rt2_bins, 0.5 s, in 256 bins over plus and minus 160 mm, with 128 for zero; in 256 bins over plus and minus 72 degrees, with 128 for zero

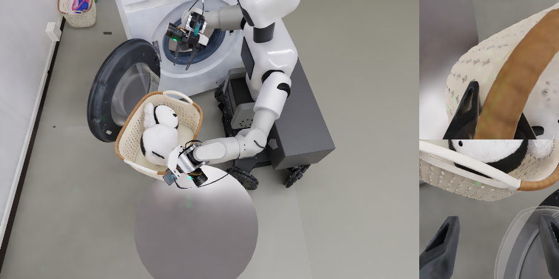R 294 25 762, 50 64 -58, 87 -32 38, 41. L 398 352 652, 61 -5 -79, 47 -78 41, 10. Camera 360 616 1438, -13 -40 -91, -97 23 4

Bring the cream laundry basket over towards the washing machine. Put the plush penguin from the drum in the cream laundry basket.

0 128 128 129 128 128 128 0 86 213 128 127 126 171 255
